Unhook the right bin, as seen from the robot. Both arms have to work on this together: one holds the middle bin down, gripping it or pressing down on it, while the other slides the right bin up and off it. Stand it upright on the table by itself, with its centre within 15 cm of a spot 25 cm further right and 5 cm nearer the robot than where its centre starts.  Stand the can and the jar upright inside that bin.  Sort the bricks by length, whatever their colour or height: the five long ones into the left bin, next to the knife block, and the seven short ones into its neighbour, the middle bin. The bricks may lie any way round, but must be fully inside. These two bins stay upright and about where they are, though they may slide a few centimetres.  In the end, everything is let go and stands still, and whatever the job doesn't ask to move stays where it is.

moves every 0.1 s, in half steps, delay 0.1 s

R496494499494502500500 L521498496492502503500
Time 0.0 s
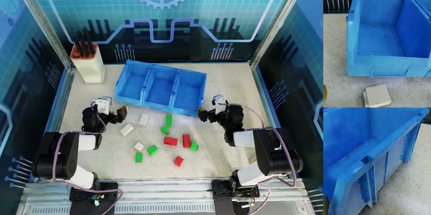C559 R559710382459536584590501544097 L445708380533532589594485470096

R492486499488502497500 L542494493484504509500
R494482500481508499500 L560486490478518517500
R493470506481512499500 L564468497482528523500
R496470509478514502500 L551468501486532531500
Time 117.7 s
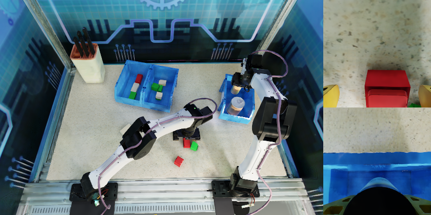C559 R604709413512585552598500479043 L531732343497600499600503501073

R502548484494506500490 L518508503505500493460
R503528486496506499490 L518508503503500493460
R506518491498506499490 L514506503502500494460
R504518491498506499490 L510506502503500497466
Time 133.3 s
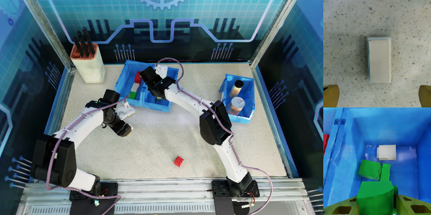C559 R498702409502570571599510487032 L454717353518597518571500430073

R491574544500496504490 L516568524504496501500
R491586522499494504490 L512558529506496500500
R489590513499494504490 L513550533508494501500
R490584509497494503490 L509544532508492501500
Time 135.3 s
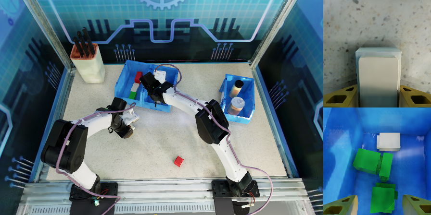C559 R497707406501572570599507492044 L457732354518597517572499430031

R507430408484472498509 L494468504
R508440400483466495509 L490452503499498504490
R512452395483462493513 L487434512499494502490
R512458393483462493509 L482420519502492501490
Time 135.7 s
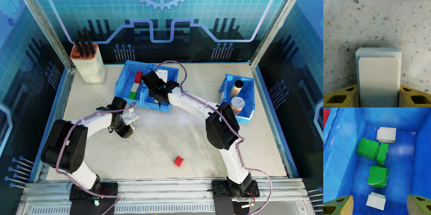C559 R499700395495576565600505502056 L457730354517597516572499430031

R513466391483460493518 L481412525504488500490
R516474390483460493514 L480410529506486500490
R518480389481460493507 L484422530504482501490
R520484390481460493500 L484434530502480501490
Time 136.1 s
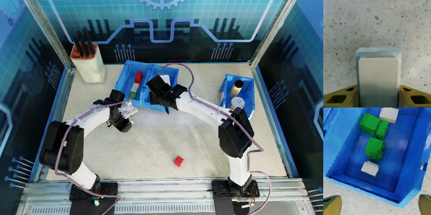C559 R503698382490580558599501517074 L456722360517597519575500434031

R522486390483460493500 L484440535502478501490
R525492389483460493500 L481444538500478500490
R525494387483460493500 L482450545500478500490
R523496389483460493500 L482454545500476500490
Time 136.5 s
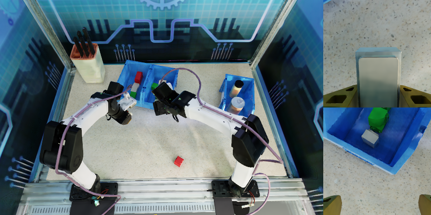C559 R508698368485585551595498532074 L456714367516596523580501441031

R525498389481460493500 L483458547502476501490
R527500388481460493500 L484458550502476501490
R530504387481460493500 L485460554502476501490
R531506385481460493500 L484462556502476501490
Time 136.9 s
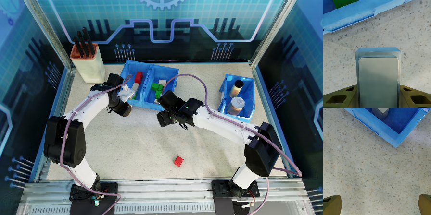C559 R512698355481588543588496547074 L456710375514595527586502449031

R530508387481460493500 L487464555504476500490
R531508390481462493500 L487466555504476500490
R534512389480462492500 L490470556504476500490
R535514389480462492500 L493472560504478500490
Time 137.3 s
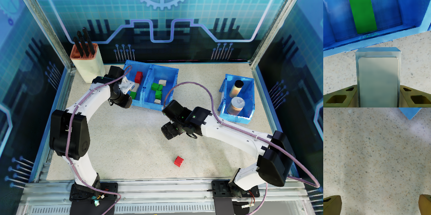C559 R516700342479592534579496561074 L456707385512595530590502457031

R535516389480462492500 L499476558504478500490
R535516389480462492500 L504476555505478498490
R530520392483460495500 L510472562508476497490
R526524396484462496500 L514470568509476495490
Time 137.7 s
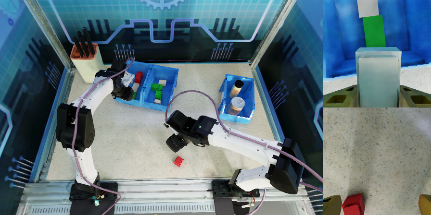C559 R520703330478594526569496573074 L457706394511593534594501466031

R521518420487470499500 L512472550508482497490
R518522434488478497500 L510474540505486498490
R518528445488484497500 L505474532504490500490
R518532445488486497500 L502470538507492499490
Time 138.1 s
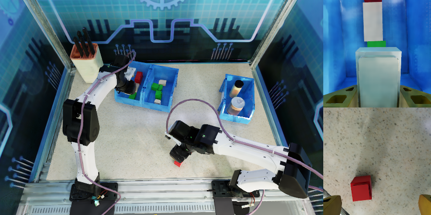C559 R522707322479596521560496580074 L460705402510592538596500473031

R515526452489488500500 L501474530506492500490
R506516459492490503500 L499476523504494500490
R501510464495492507500 L498478521504494501490
R498508467494492509500 L499478519
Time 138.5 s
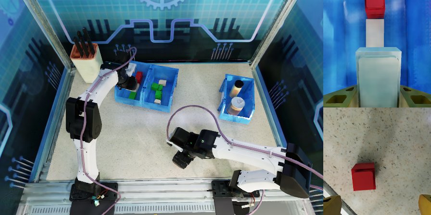C559 R525712317482597517557496582074 L461704407511591541597500475031

R501508470495494507500 L500478517
R500508472495494507500 L500478517502496501490
R499508470493494506500 L499480514
R500506472493496506500 L496482509
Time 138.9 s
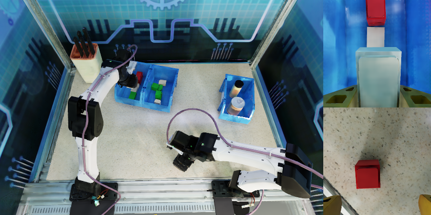C559 R526714316483597517555496583074 L462703409510590541597500476031

R499500476494496509500 L496484505
R497498480494498509500 L495484502
R497496480494498509500 L495484502
R497496480494498509500 L497482503
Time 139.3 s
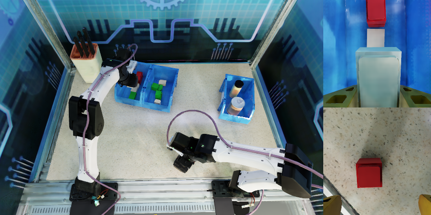C559 R526714315482597517555496583074 L462703410510591541597500477031

R497496480495498507500 L497482503
R498496482493498506500 L497486503
R498498488494500504500 L496492500
R500502494 L496498499
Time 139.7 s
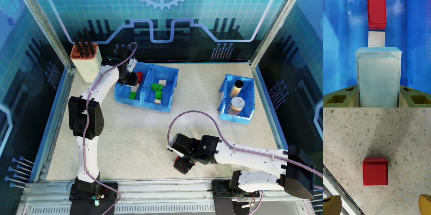C559 R525714313479597514554499584074 L462701410510590542597500477031

R503502497
hold
hold
hold
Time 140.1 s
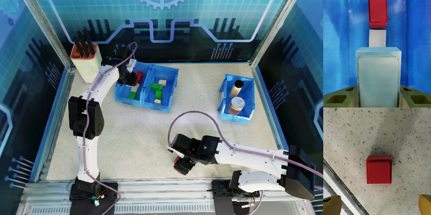C559 R525714312479597513554500584074 L461701410509591541597500477031

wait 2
R487526506502500501500 L504514512497500501490
R472552510501498503500 L507528520492500503490
R473570515501500503500 L512528541499500502490
R474578517500502500500 L515524549506500500490
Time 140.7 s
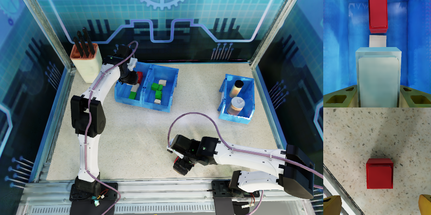C559 R524720313479597513554500584074 L462703414509591541597501478031

R479566515 L514536536506500500490
R481554516501502503500 L511544526507500499490
R488542515500502500500 L512552524507500499490
R492536514 L511562522
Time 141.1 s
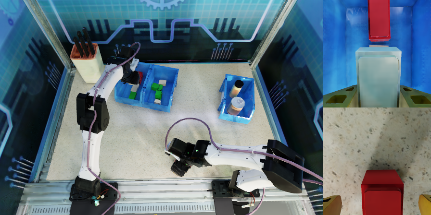C559 R523729314479597513555500584074 L463709418508590542598501478031

R498526510499502497460 L510570519
R502520505499502497460 L510572517503502499490
R503516503500500496460 L511564515
R503514503500500496466 L509556514503502499490
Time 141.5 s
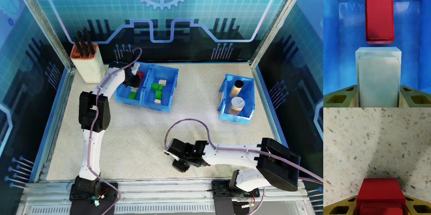C559 R522730314479597513555501583031 L463718420508591541598501478031

R505514504498500495470 L509548510
R505514504498500495470 L509544510
R510514502497500492471 L509540506
R513514499497500492490 L507540505
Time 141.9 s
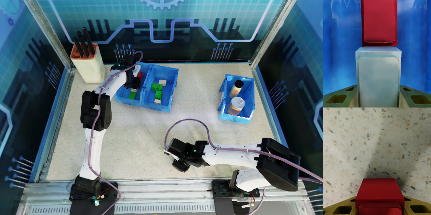C559 R522730314479597513555501583031 L464723421508591541598501478031

R516486502497502492490 L506532502500502500514
R517460507495502491490 L506526500500502500513
R511436522497502492490 L506520500500502500512
R501418535500502496490 L506514500
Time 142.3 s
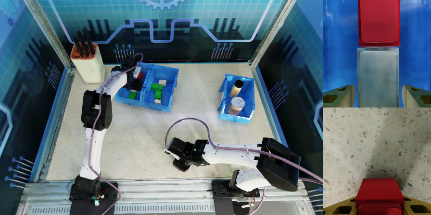C559 R523728315481598512557501582031 L464725421508591540598501478043

R498424549504504495490 L505496498
R502440555506508491490 L506480496504502500500
R506448561507514492490 L501464481503502499500
R504452566509518493490 L496448466500500500500
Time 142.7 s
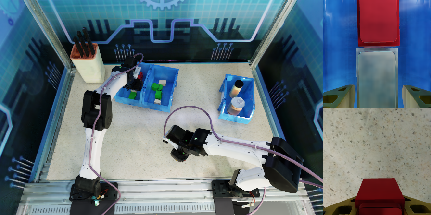C559 R519716324478596516562501579031 L464726420508591540598501478043

R502456572511520494490 L491430458
R500458575510524496490 L491406458
R499460579510526496490 L489394457507500499500
R498460581512528496490 L488402454
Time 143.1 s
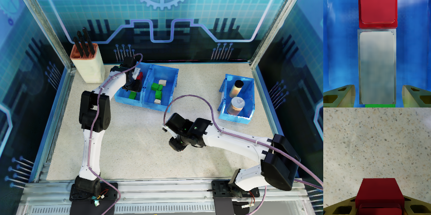C559 R518709335478595523570499572031 L463720416508591540598501478043

R497464583512530498490 L487416447
R499466584512530498490 L486426443500496500500
R498468585512532498490 L483432439
R497468589513532499490 L482430437500492500500
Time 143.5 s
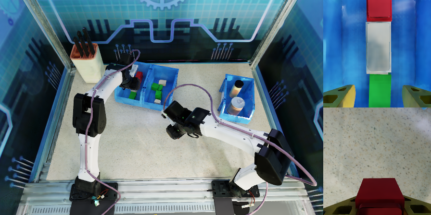C559 R515704347478593531579498561031 L461711411508591541598501479043

R494468590513532501490 L480430436500492500500
R495468593514532501490 L478430435502492501500
R495470595514532501490 L475436434502490501500
R492472596516532502490 L471442432502490501500
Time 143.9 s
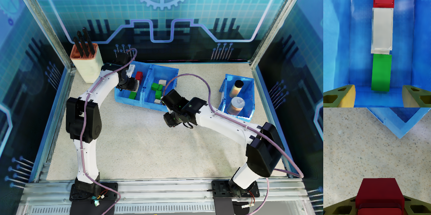C559 R513699360480590539587498550031 L459704404506591541599501483043

R493474598516534502490 L462444433502488501507
R494478601516534502490 L455446435502488501507
R495480605518536503490 L451450433502486501508
R495482610518538503490 L448452430503486499505
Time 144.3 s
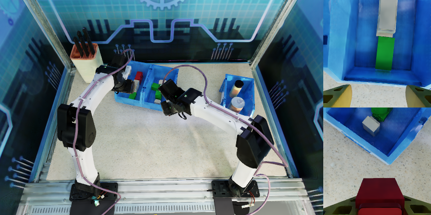C559 R510697373484587546593498537031 L455698396504591542599502487051

R496484602516536502490 L451460433500486500500
R498488603517538500490 L450462431500488500500
R504494603515538500490 L448466430500488500500
R509498590512536496490 L452474431500490500500
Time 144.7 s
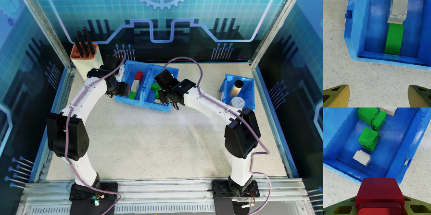C559 R507695387488583554598500522031 L449694388502591542600501492054

R512506589512536496490 L453474434501490498500
R512510589512536496490 L455476435501492498500
R510512588512534496490 L455480435501492496500
R499508588514534501490 L457480440503494497500
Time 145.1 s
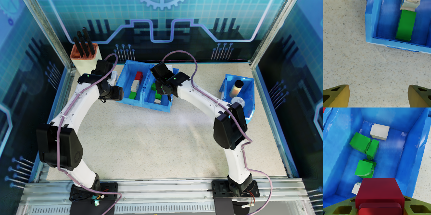C559 R505695401494579561600502507031 L442692381500591542600501498054

R493504581516530504490 L463482447505496498500
R487498575517528505490 L470482456505500498500
R494500558514522503490 L478484463505502498500
R504512549511520500490 L477492465
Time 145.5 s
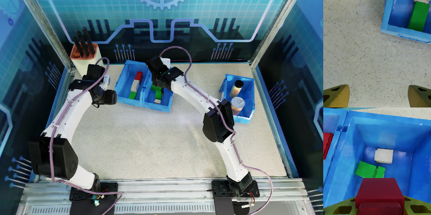C559 R500694412496574567600509497031 L437691376498590543600501502054

R512524539508516497490 L478500463503504499500
R514530540506514496490 L479502466
R514528540506512496490 L483498472503504497500
R512520541509512499490 L487496478505506498500
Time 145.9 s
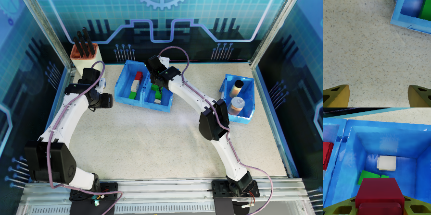C559 R500698415498574567599509494031 L433693371496591541600502504054

R510514539509512499490 L491494479506506496500
R507510537511512500490 L493494480506506496500
R506510539511510500490 L494494483508506497500
R506512539511510500490 L494492483508506497500
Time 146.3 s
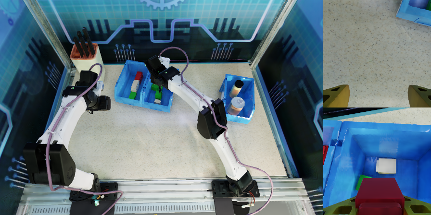C559 R500700417498574568599509492031 L431694369496592540600503505054

R507508535511510500490 L497490486508508497500
R509502532511510500490 L501486492510508496500
R509500527509508499490 L502486494510508496500
R509500527510508497490 L504486495510508496500
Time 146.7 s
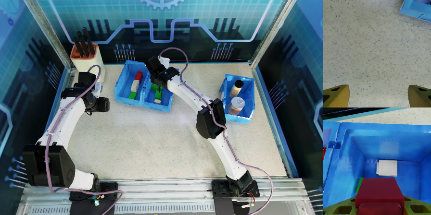C559 R500701418498573568599510491031 L430695368496592539600503505054

R507500525510508497490 L504486495510506497500
R509502525510508497490 L504486495508506497500
R509504521507506499490 L503486497508506497500
R507502514504506500490 L503492499505504498500
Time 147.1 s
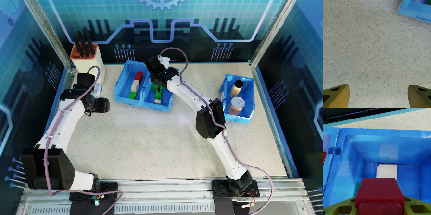C559 R500701420500571570599510490031 L430693367497591542600502503054

R503496508
R499494504
R496496499
R497500497
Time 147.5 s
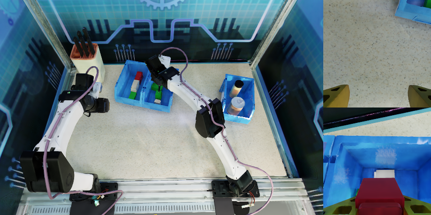C559 R501700422502570572599510488031 L430693367498590543600501502054

R497504497
R497506497
R497504497
R497504497
R497502497
R497502497
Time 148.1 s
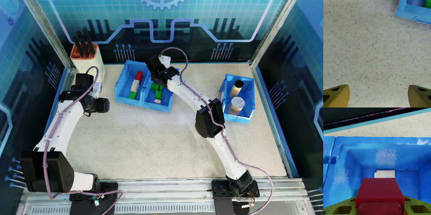C559 R501701422502570571599510487031 L430693367498590543600501502054

R497502497
R499502497
R496528509
R496556522
R492566525499498502490
R494574526
R497568523502496505490
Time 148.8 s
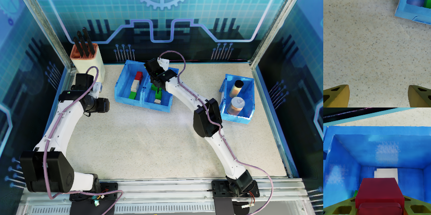C559 R500710424503571570599509487031 L430693367498590543600501502054

R503568519501496503490
R506574513
R505562509497496501490
R505556504
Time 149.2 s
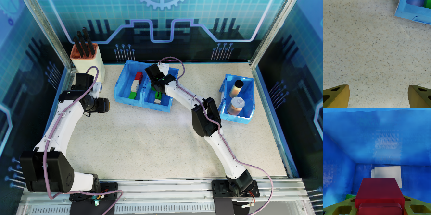C559 R500719425502571570599510487031 L430693367498590543600501502054

R503540503496496499514
R506532500496496499513
R509532495493496495512
R509528495493496495500
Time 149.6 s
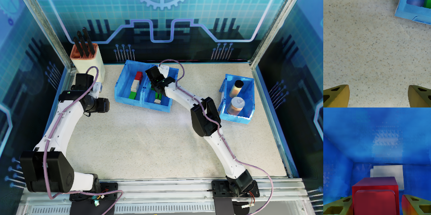C559 R500721425502570571599510487043 L430693367498590543600501502054

R500488472494494493500
R494450450493494491500
R498426441493494491500
R501396438496494494500
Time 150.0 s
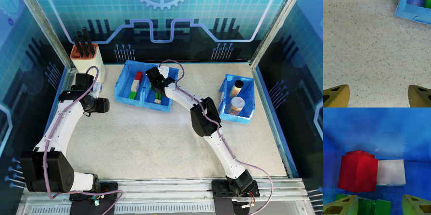C559 R500723423504573568599507487043 L430693367498590543600501502054

R504366446
R510354454501496503500
R535372456496496500500
R553390452490496498500
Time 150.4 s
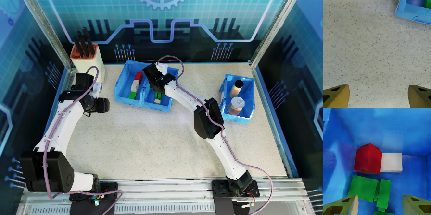C559 R499708418502573569599507490043 L430693367498590543600501502054

R565402444488494497500
R574412439488492497500
R580430435486490497507
R579442432486488497507
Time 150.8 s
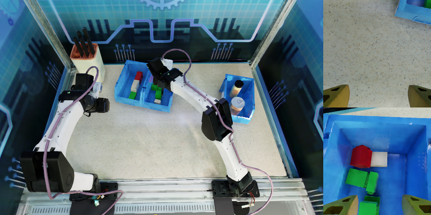C559 R507697411502575566599506490046 L430693367498590543600501502054

R573456426484486496508
R570464420483484495505
R569468420483484495500
R569470418484484496500
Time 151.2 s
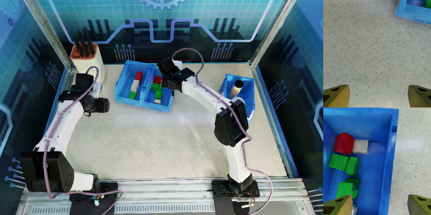C559 R517694402501580560600504494054 L430693367498590543600501502054

R572472417484486496500
R571474414484484496500
R569476413484484496500
R570480412484484498500
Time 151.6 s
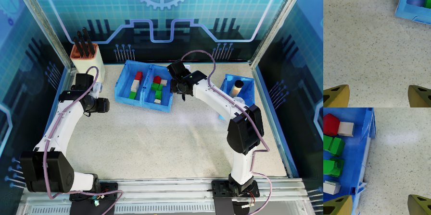C559 R527692392500583555600501497054 L430693367498590543600501502054

R570484410484484498500
R570488410482484497500
R569490409482484497500
R567492408481484499500
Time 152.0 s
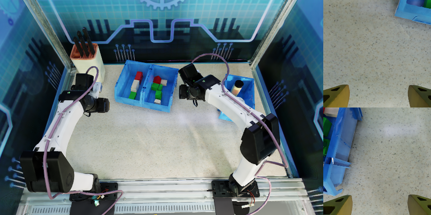C559 R536690382499586550600500501054 L430693367498590543600501502054

R563494411483484500500
R562492415485484500500
R557492422489484500500
R553492426491484501500
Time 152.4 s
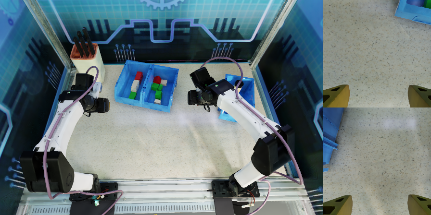C559 R545689374498589546600500505054 L430693367498590543600501502054

R542496437491486501500
R534502442491488501500
R528508446491490501500
R525514448492490499500
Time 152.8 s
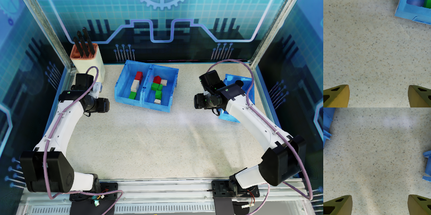C559 R550689369497589545600500508054 L430693367498590543600501502054

R524510451492492499500
R522506455493492501500
R521504457493494501500
R522506455493494501500
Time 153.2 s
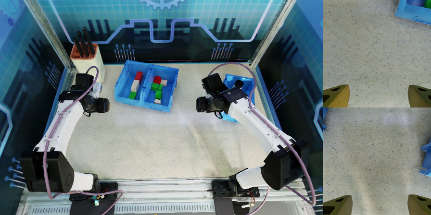C559 R553690367497590544600499508054 L430693367498590543600501502054

R520506456493494501500
R516506459493494501500
R512504464495494502500
R510502465496494500500
